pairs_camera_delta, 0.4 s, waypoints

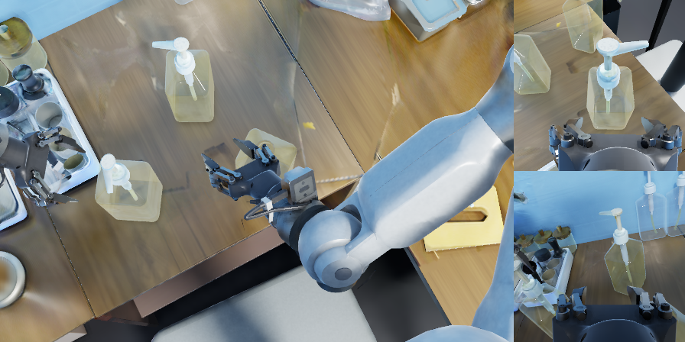R -60 -35 1025, -55 -45 71, 82 -43 37, 62. L -310 8 1069, 53 26 81, -6 96 -27, 89. Camera 1216, 0 -27 -96

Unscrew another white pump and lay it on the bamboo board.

R: position x=-143 y=+67 z=+4 rotation rx=+18.8 ry=-1.1 rz=-13.2 grip=+1 | L: position x=+6 y=+1 z=+8 rotation rx=+0.1 ry=+0.0 rz=+0.0 grip=+1
